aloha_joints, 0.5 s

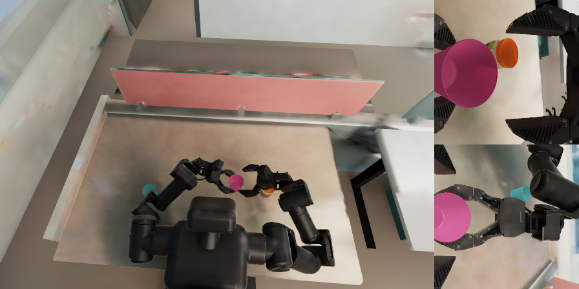R joints 6 -42 -12 -147 -18 56 73, 333 -117 239, 14 80 -58, 98 -17 -1, 108. L joints -26 21 -38 -116 -5 45 -74, 338 -107 158, -14 -81 -57, -99 17 0, 67. Camera -98 -27 1341, 50 2 -87, 6 -100 1
[-0.449, 0.363, -0.669, -2.026, -0.086, 0.789, -1.286, 0.62, 0.113, -0.740, -0.204, -2.563, -0.320, 0.980, 1.270, 1.00]

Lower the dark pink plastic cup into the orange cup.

[-0.449, 0.363, -0.669, -2.026, -0.086, 0.789, -1.286, 0.60, 0.119, -0.734, -0.141, -2.538, -0.287, 0.938, 1.232, 0.86]
